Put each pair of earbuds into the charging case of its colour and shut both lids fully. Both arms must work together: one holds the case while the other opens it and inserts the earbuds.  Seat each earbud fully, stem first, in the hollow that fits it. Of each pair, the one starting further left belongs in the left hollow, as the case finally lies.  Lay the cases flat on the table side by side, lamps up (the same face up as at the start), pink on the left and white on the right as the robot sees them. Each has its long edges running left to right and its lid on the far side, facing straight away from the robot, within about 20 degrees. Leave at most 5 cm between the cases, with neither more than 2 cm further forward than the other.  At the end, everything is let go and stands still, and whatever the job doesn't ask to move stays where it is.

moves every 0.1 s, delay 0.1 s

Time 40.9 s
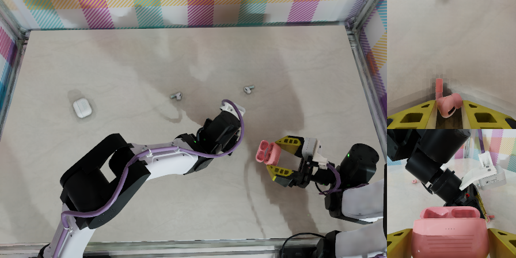C565 R548675314408510538538498592060 L527699347539567563585499447021

L500496501
L500496501
L500496501
L501496500
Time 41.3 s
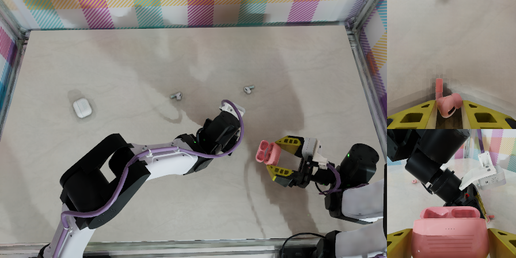C565 R548675314408510538538498592060 L527699347540567563585499447021

L501496501
L501496501
L500497501
L501497501
L501497501
L501497501
L501497501
L501497501
L501497501
L501497501
L501497501
L501498501
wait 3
L500499501500500500514
L500499501500500500508
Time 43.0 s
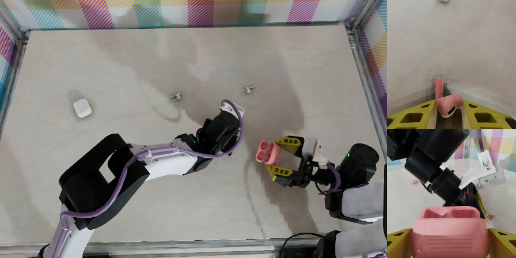C565 R548675314408510538538498592060 L527699347540567563585499447021

hold
hold
hold
hold
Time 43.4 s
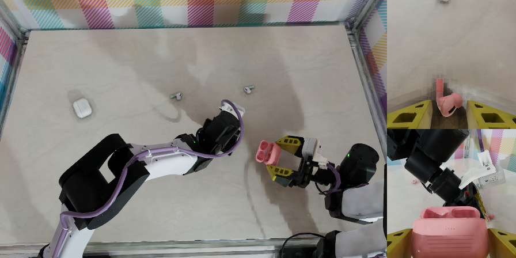C565 R548675314408510538538498592060 L527699347540567563585499447029

hold
L501499501
L502499502
L502498502
L503498502
L502499502
L502500501
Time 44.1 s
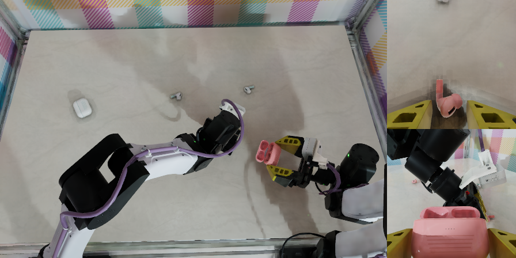C565 R548675314408510538538498592060 L527699347540567563585499447029

hold
hold
hold
hold
hold
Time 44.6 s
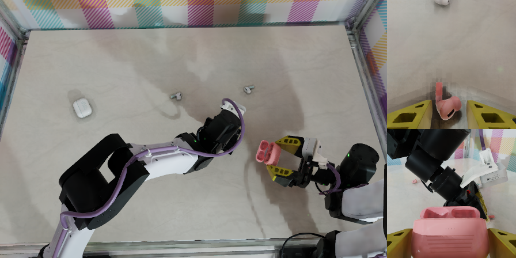C565 R548675314408510538538498592060 L527698348540567563585499447029

L500502500
L500502500
L500502500
L499503500
L499503500
L499503499
L499503500
L499503499
L499503500
L499503500
L499503500
L499503499
L499503499
L499502500
L499502500
L499502500
L499502500
L499502500
L499504500
L499505500
L499505500
L500505500
L500504500500500501494
L500504499500500501494
L500504499500500500488
L500504499499500500488
